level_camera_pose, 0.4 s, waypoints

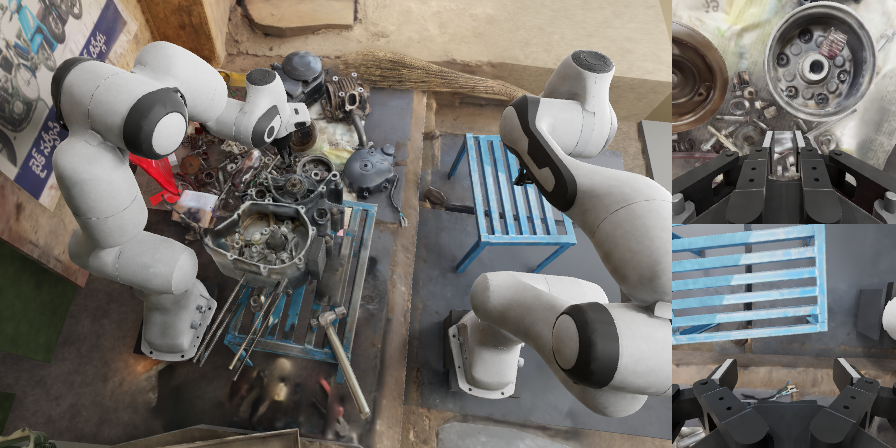R 439 901 571, -1 100 0, -10 0 -100, 85. L -116 1133 730, 11 99 -4, 26 -7 -96, 17. Camera 1219, 2 91 42, 100 -2 0
R610725393499600500490500400085 L471783432511599496526493404017

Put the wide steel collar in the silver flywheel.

L485773426501600500529500404000
